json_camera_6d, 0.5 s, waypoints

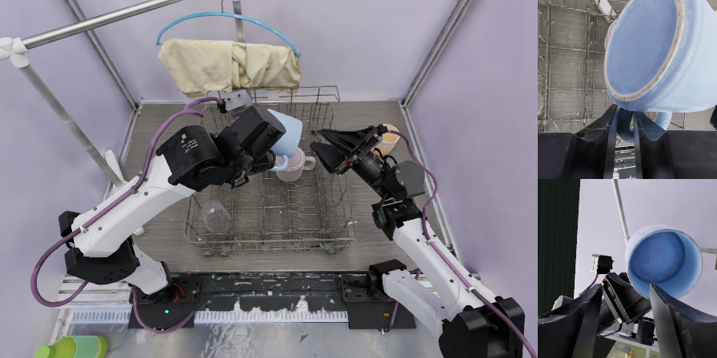R 119 -89 604, -70 -71 10, -26 38 89, 50. L -14 -52 618, 20 -34 92, 93 -23 -29, 17. Camera 856, -1 -50 -87
{"right": {"position": [0.119, -0.089, 0.604], "rotation": [0.670, -0.589, 0.453, -0.261, 0.385, 0.885], "gripper": 0.050}, "left": {"position": [-0.014, -0.052, 0.618], "rotation": [-0.310, -0.912, -0.269, 0.930, -0.231, -0.286], "gripper": 0.017}}

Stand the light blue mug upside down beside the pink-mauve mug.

{"right": {"position": [0.073, -0.114, 0.604], "rotation": [0.709, -0.588, 0.389, -0.260, 0.295, 0.919], "gripper": 0.050}, "left": {"position": [-0.014, -0.052, 0.618], "rotation": [-0.313, -0.910, -0.273, 0.930, -0.236, -0.282], "gripper": 0.000}}
